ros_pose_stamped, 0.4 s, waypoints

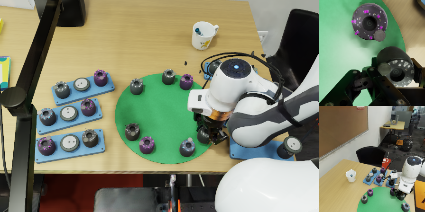R 394 -43 49, -2 -1 -100, -86 -51 2, 52. Camera -12 202 877, 53 -10 -84, -5 -100 9
pose: {position: {x: 0.3943, y: -0.0435, z: 0.0495}, orientation: {x: 0.870, y: -0.492, z: -0.006, w: 0.007}}
gripper: {position: 0.0521}

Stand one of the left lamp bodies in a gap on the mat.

pose: {position: {x: 0.3986, y: -0.0408, z: 0.0256}, orientation: {x: 0.868, y: -0.496, z: -0.001, w: 0.004}}
gripper: {position: 0.0128}
